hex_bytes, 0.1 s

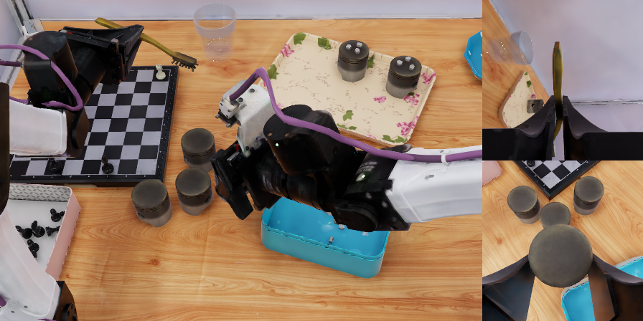R -39 628 476, -66 43 62, 68 0 73, 56. L -200 564 716, 23 6 97, 16 -99 2, 7. Camera 765, -4 78 62, 100 5 0

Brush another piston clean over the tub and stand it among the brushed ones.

8356D887C84D8057DA8AD80A7ED7F98108057FDFFF
